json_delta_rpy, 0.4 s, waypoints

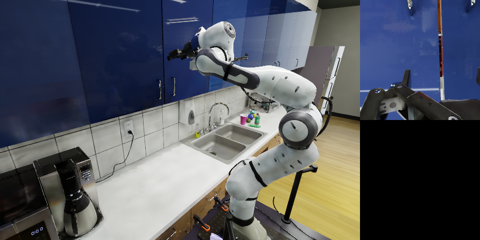R 474 -28 833, 94 -5 -35, 5 100 0, 88. Camera -258 683 888, 65 -67 -37, -72 -70 0

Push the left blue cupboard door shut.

{"done": true}
